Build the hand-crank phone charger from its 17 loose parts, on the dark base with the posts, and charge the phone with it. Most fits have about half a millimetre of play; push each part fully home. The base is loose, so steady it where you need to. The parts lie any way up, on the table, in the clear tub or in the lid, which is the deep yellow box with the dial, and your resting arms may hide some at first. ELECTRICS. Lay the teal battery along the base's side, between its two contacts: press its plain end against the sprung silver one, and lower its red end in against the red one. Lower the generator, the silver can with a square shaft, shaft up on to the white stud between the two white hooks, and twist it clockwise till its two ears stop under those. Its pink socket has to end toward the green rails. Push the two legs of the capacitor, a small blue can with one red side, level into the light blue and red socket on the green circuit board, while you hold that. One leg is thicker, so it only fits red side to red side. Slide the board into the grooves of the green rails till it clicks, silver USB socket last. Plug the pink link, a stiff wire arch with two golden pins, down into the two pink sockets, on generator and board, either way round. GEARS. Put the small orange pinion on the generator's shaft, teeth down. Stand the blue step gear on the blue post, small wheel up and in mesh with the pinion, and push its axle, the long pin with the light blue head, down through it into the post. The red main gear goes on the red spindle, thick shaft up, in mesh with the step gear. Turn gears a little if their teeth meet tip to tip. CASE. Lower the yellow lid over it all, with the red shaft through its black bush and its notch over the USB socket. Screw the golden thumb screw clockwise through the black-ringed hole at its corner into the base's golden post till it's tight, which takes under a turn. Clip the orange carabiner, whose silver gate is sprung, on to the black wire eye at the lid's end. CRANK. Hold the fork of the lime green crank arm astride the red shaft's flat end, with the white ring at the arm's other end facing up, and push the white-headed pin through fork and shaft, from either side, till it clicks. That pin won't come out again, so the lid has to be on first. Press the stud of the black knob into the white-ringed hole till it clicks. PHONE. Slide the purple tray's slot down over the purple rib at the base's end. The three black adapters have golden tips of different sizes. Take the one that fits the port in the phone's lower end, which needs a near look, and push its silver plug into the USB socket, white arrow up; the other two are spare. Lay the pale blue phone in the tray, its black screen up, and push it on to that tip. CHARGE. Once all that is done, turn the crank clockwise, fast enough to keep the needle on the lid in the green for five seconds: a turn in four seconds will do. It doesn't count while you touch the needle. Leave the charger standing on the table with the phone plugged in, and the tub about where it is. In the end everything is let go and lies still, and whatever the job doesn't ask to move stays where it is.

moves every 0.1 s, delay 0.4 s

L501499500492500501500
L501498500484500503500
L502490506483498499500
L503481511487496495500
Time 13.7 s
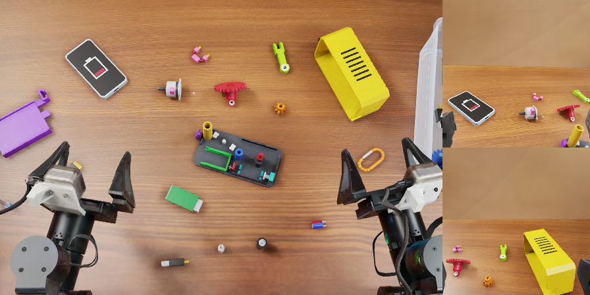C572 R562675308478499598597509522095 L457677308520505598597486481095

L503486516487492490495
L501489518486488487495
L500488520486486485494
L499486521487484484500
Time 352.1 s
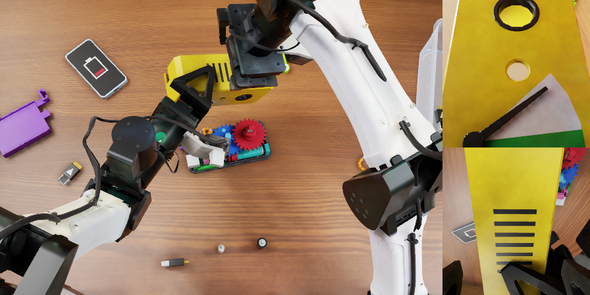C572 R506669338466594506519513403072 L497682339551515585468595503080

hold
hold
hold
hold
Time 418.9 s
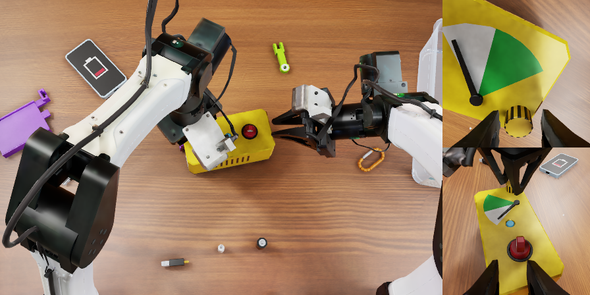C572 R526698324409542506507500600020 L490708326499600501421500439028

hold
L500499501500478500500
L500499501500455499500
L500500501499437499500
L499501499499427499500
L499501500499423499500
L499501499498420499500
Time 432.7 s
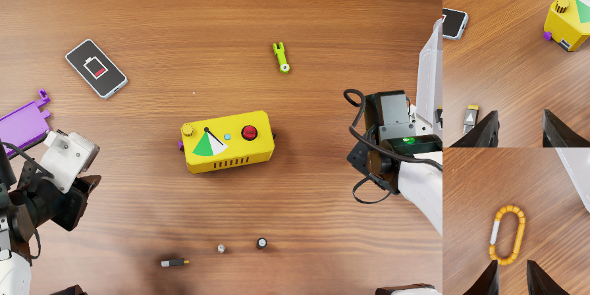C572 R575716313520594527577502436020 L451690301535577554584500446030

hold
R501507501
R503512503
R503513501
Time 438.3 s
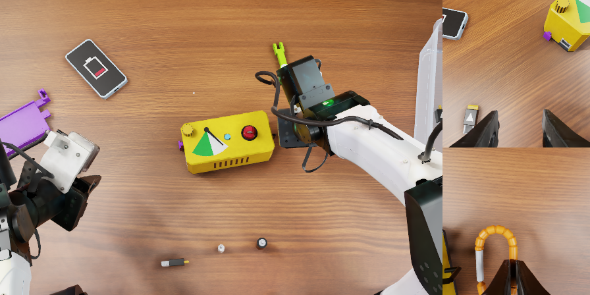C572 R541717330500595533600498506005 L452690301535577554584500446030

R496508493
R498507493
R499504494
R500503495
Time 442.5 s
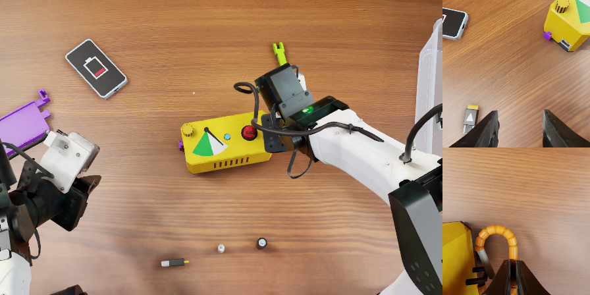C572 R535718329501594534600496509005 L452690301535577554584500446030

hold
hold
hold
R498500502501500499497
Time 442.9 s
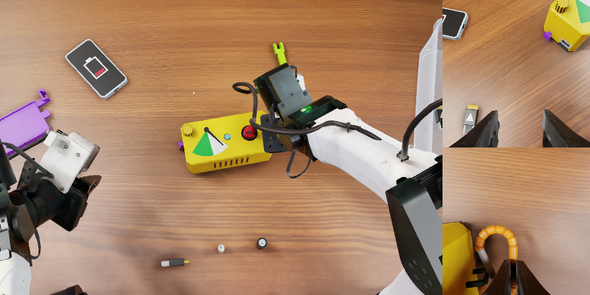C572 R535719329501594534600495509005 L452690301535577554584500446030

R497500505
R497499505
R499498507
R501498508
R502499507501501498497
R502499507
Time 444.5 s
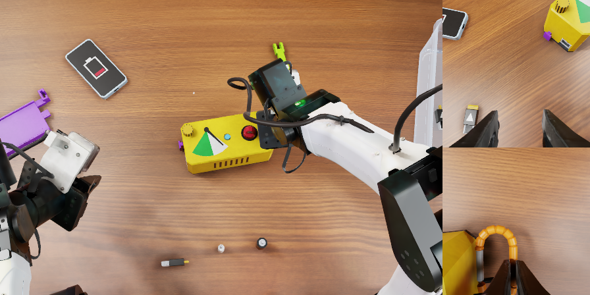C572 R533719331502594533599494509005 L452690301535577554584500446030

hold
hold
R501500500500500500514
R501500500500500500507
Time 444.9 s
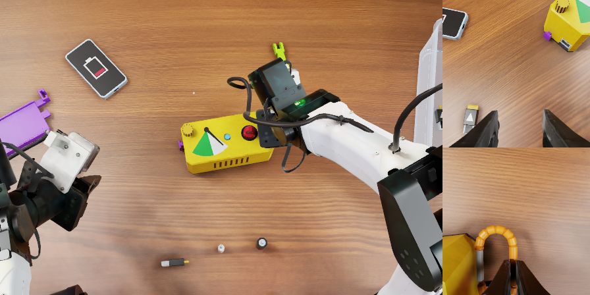C572 R533719332502594534599494509005 L452690301535577554584500446030

hold
R497500498
R498500498
R498500498
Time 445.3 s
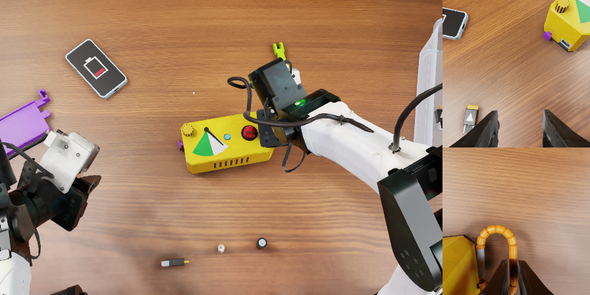C572 R534719332503594534599493508011 L452690301535577554584500446030

hold
hold
hold
R502487500501501501500
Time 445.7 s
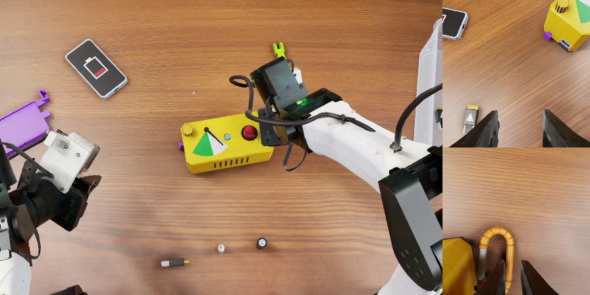C572 R534719332503594534599494508012 L452690301535577554584500446030

R504473501
R503464502
R500456506504501502500
R500466507504500502500
R501479506504501501500
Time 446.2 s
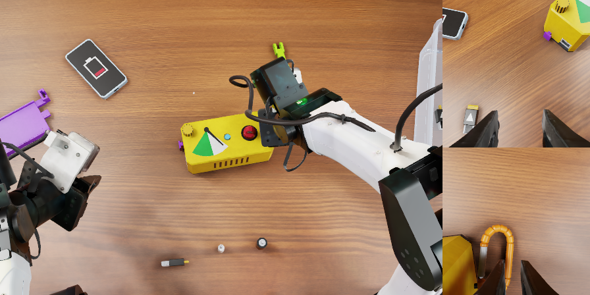C572 R535719331504595532599493509012 L452690301535577554584500446030

R503489503
R504490502
R504490502
R504490502
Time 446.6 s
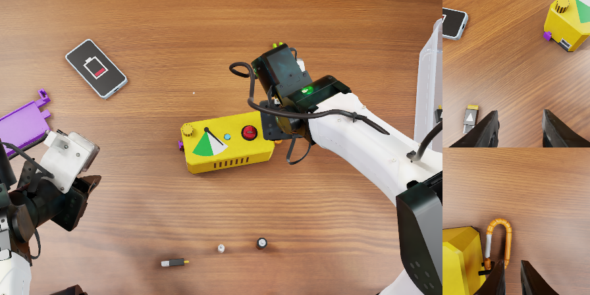C572 R534710332503595532599494509012 L451690301535577554584500446030

R503491503
R502493502
R502496501
R502498501
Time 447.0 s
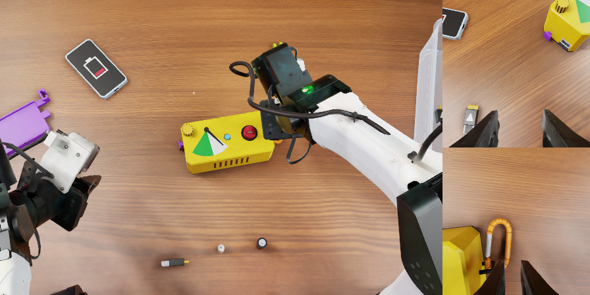C572 R534710332503595532599494509012 L451690301535577554584500446030

R502499501
hold
hold
hold
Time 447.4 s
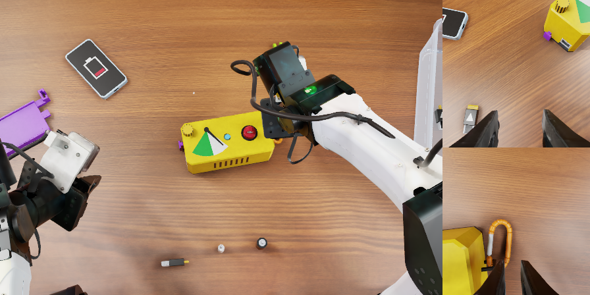C572 R534708332502594534599495509012 L451690301535577554584500446030

hold
R500503509497492499500
R501506517495484498500
R502509524493477497505
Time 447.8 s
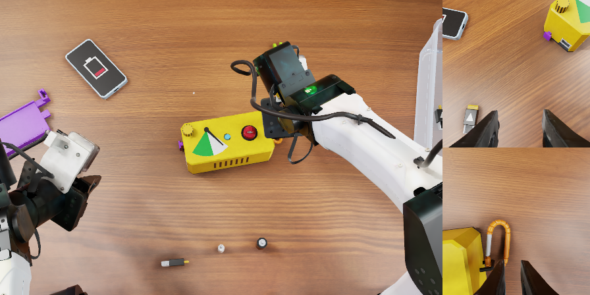C572 R534708332503594534599494508012 L451690301535577554584500446030

R502518522490473495506
R500520520489471495506
R499518521490470496500
R499517522490469497505
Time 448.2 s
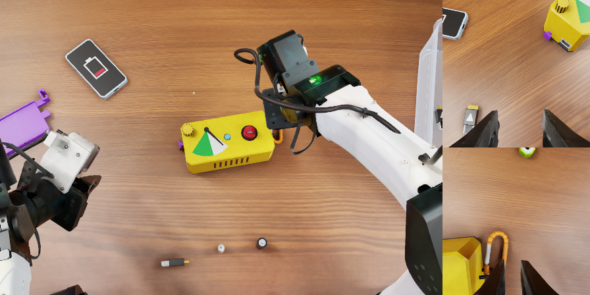C572 R535705337501593536599493514012 L451690301535577554584500446030

R499518522490469497500
R498519522490469497505
R498519522490469497500
R498519522491469498505
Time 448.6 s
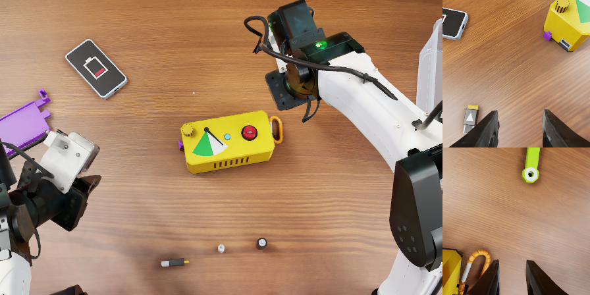C572 R537705346500596529592489538020 L451690301535577554584500446030

R499519522491470498500
R498520513492477499500
R497522512493479500500
R497523509492481500500
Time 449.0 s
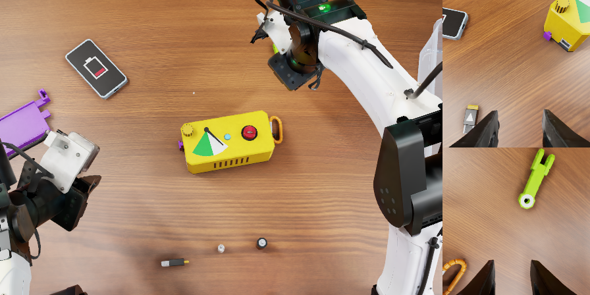C572 R538705355498598521578488562026 L451690301535577554584500446030

R498524511492482500500
R498524505493487501500
R497526502494491502500
R497527499495494502500
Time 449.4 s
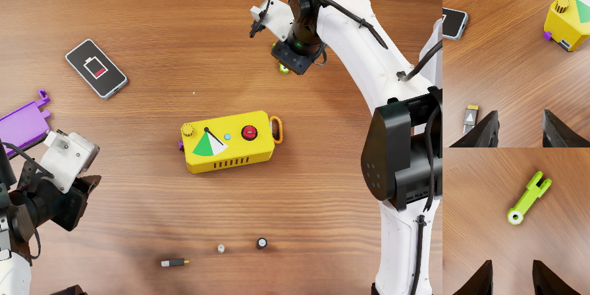C572 R539705361497599517562489578029 L451690301535577554584500446030

R497528499495496502500
R497531499495498502500
R498533498494498502500
R498534497494498502500
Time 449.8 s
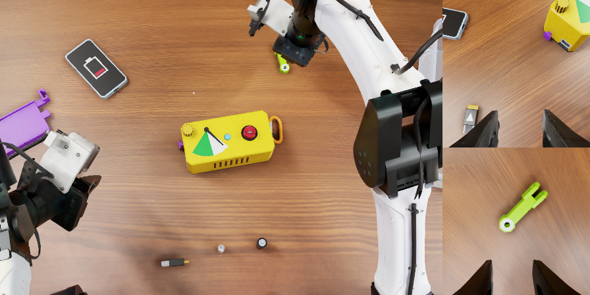C572 R539707364497599515553489584029 L451690301535577554584500446030

R498532495493498502500
R499530493493499502500
R499530492492499501500
R499530492492499501500
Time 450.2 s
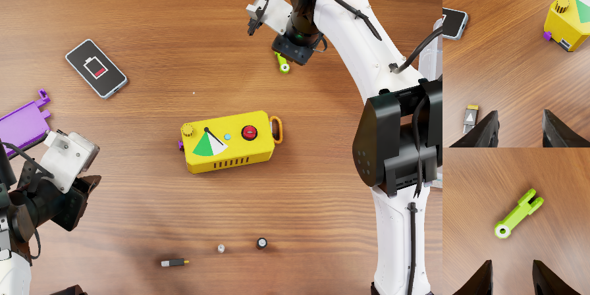C572 R538708366496599517552488585029 L451690301535577554584500446030

R499529492492499502500
R499528492493499502500
R500523493494499501500
R500515494496499501500
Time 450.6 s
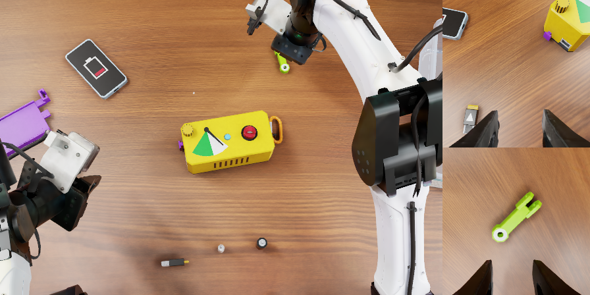C572 R538708367496598517552487585029 L451690301535577554584500446030

R499508496
R500503498
hold
hold
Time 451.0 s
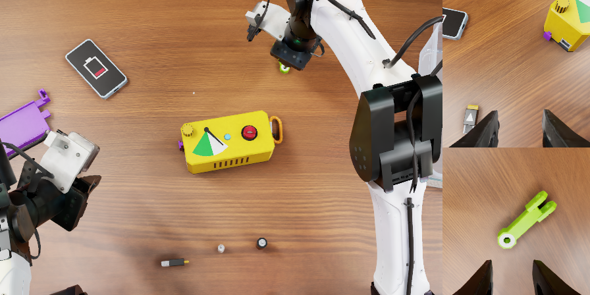C572 R538714366495599512552492585029 L451690301535577554584500446030

hold
hold
hold
R499507501500500501500
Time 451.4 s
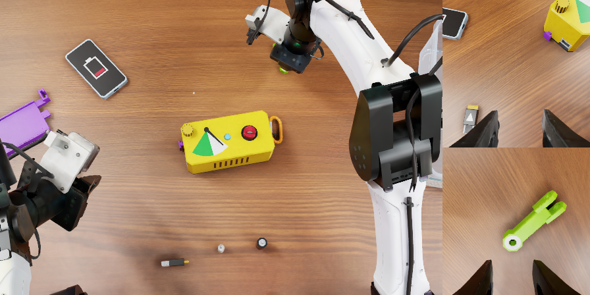C572 R538715365494599511551494586029 L451690301535577554584500446030

R499512502501500502500
R499515501500500503500
R500514499
R499511500
R498511499
R497511499
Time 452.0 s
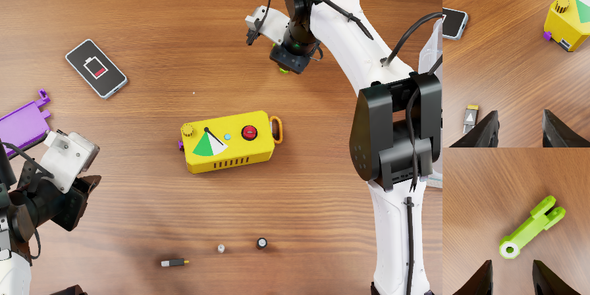C572 R538718366493599512551493586029 L451690301535577554584500446030

R497511499
R496510499
R496508498
R496505498
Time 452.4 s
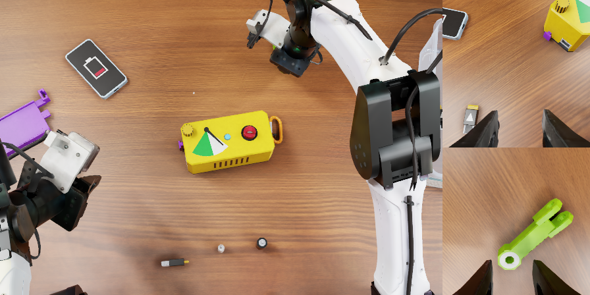C572 R538721366491599512551494586029 L451690301535577554584500446030

R496503498
R496502498
R497502499
R497502499
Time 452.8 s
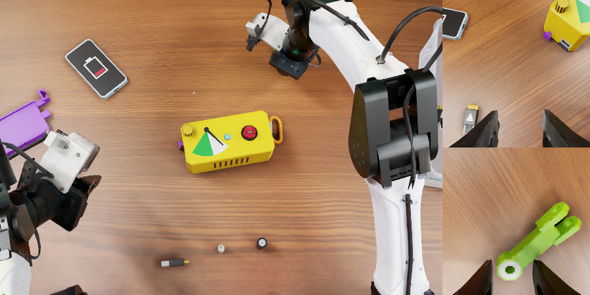C572 R538723366491599512551494586029 L451690301535577554584500446030

R498502499
R498501499
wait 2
R499500500500500500472
R499500500500500500472
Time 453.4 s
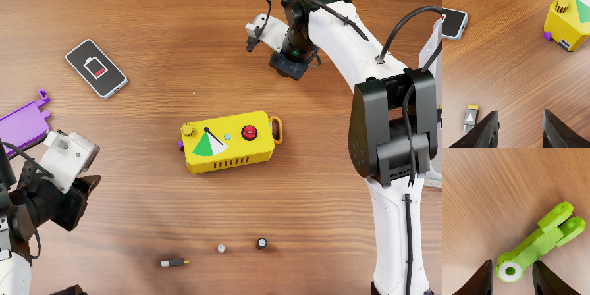C572 R538724366492599511551495586029 L451690301535577554584500446030

R499500500500500500483
R499500500500500500483
R499500500500500500483
hold
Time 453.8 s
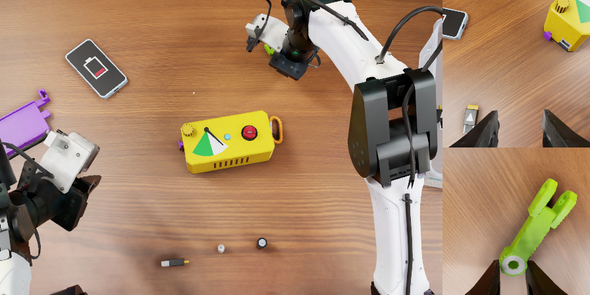C572 R538724366491599511551495586018 L451690301535577554584500446030

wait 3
R495482501502502500490
R491464501504504500490
R488465496504511501490
R487466494506518501490
R490465492507524501490
R492464491507528500490
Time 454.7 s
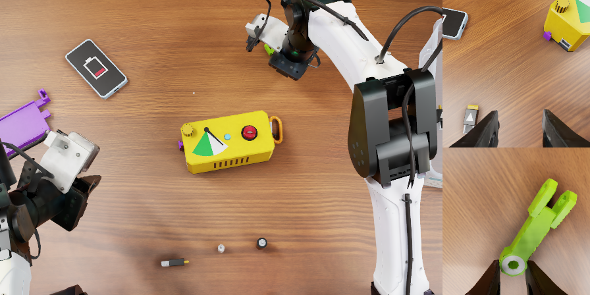C572 R537724365492599510552496585018 L451690301535577554584500446030

R492465492507529500490
R493466492507530500490
R493468491507530500490
R494468491507530500490
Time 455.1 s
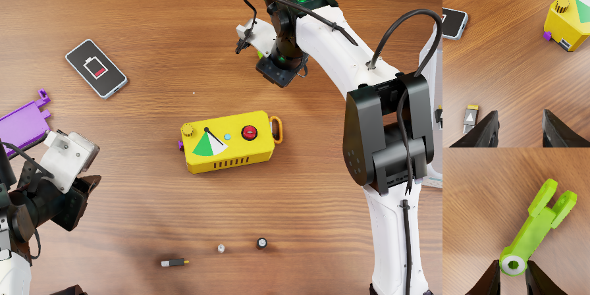C572 R532722360493599509564498576018 L451690301535577554584500446030

R494467491508530500490
R494467491508530500490
R494467491508530500490
R494468490507530500490
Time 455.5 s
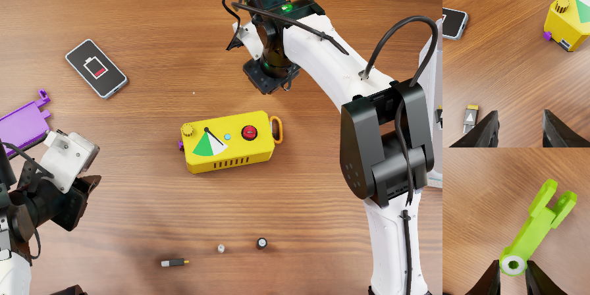C572 R527719354497599511582497557018 L451690301535577554584500446030

R494466492508531501490
R492462495509531501490
R492462494509531501490
R491462495510530502490
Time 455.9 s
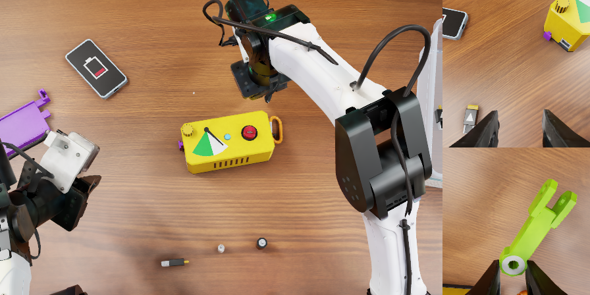C572 R523716350500599513594495532018 L451690301535577554584500446030

R490460498511530503490
R490458498511530503490
R490460498511530502490
R489463497511530501490
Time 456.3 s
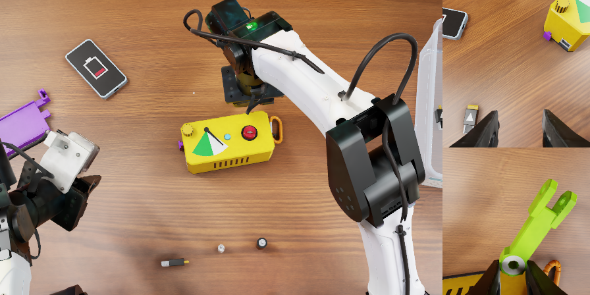C572 R519714343506599512600493505018 L451690301535577554584500446030

R489465496511530502490
R489468494510530502490
R489469492508530502490
R488469492508530502490
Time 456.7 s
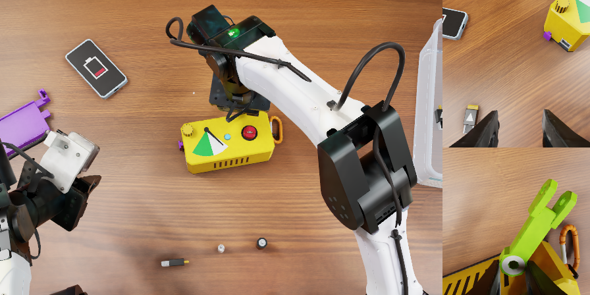C572 R515711338510599511597492478018 L451690301535577554584500446030

R487472495509530503490
R489477494508530502490
R490480493507530501490
R489481492506530501490
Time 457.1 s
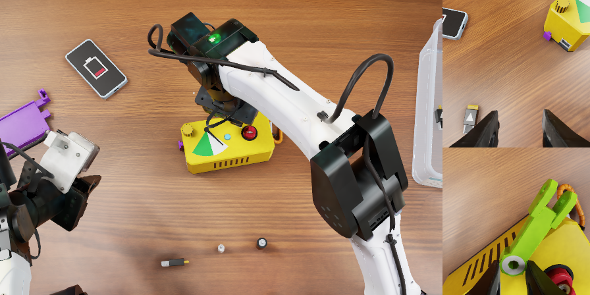C572 R510706333514598510588492452018 L451690301535577554584500446030

R489485492506529501490
R489486493506529501490
R493488497505521501490
R496494501504514501490
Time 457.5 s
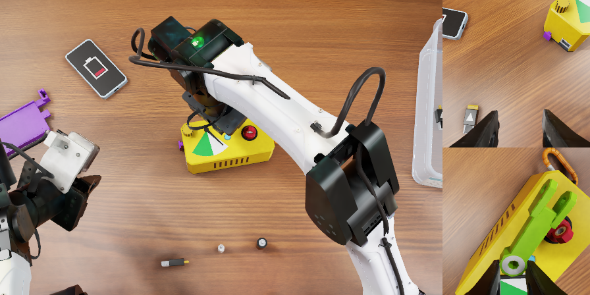C572 R506701328516598508571494430018 L451690301535577554584500446030

R500499503504509500490
R502502503503505500490
R503504502502504499490
R505505501501502498490
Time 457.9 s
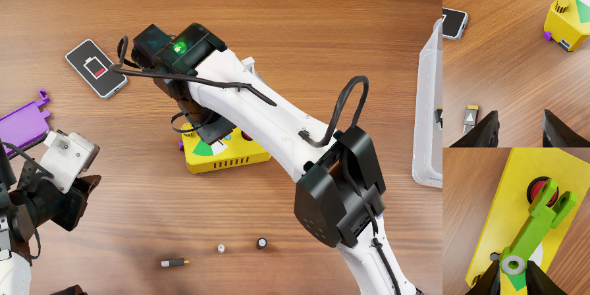C572 R502699324518598506552496415018 L451690301535577554584500446030

R504505501501502498490
R505507500
R505505500
R505501501
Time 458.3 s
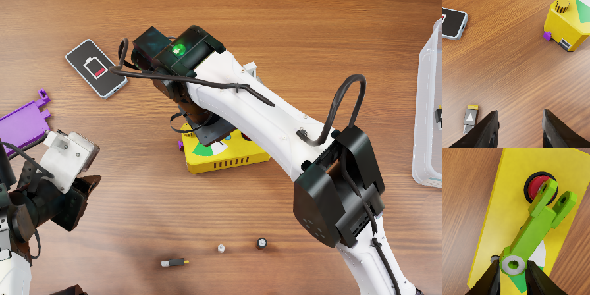C572 R502700324518598506547497412018 L451690301535577554584500446030

R503498502
R503497502
R503497502
R503497502
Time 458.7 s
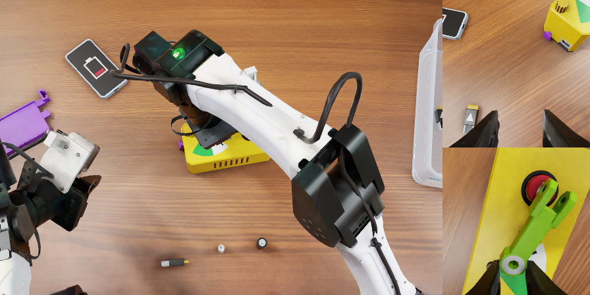C572 R502703324519598505546496411018 L451690301535577554584500446030

R503497502
R503497502
R503497502
R503497502
R502498502
R502498501
R501498501
R500498501
R500497501
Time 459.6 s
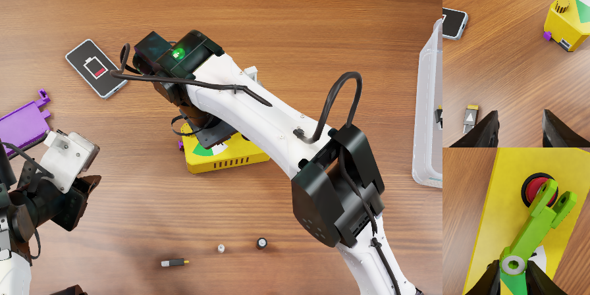C572 R503703324520598506546496411018 L451690301535577554584500446030

R499497501
R499497501
R499497501
R499497501
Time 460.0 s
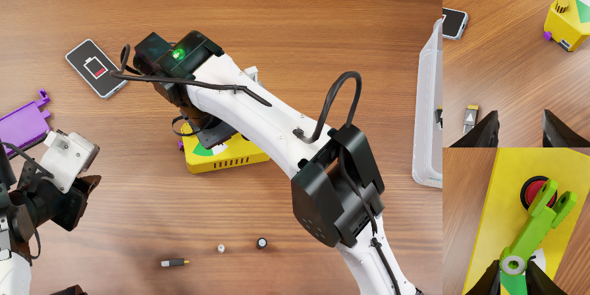C572 R503703324521598506546496411018 L451690301535577554584500446030

R499497501
R499497501
R499497501
R499498501
R499497501
R500497501
R500498502499500500490
R500498502498500500490
R498499502497500500490
R498504500495500499490
R498508500495500499490
R499515499495500498490
R501517498495500497490
R501517497495500498490
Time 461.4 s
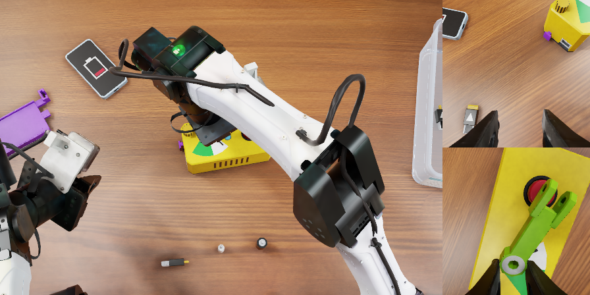C572 R502700325519598507546497411018 L451690301535577554584500446030

R501516497495500498490
R501513498495500498490
R501509498497499499490
R500503500
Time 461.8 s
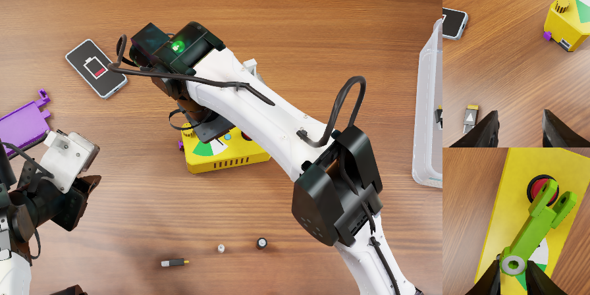C572 R502699325519598507546498411018 L451690301535577554584500446030

hold
hold
hold
R501500500
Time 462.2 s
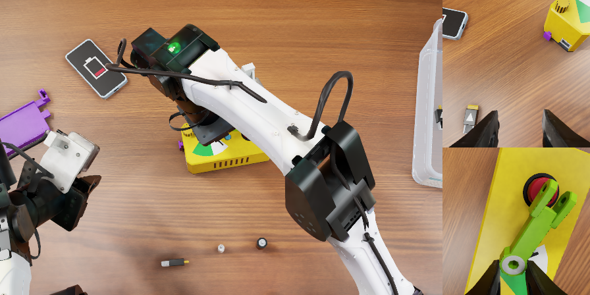C572 R502703325521598503546493411018 L451690301535577554584500446030

hold
R501501499
R501502499
hold
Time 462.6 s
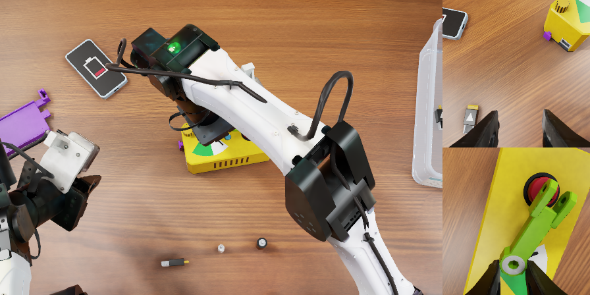C572 R502703324521598503546492412018 L451690301535577554584500446030

R500500500
R500500500
hold
hold
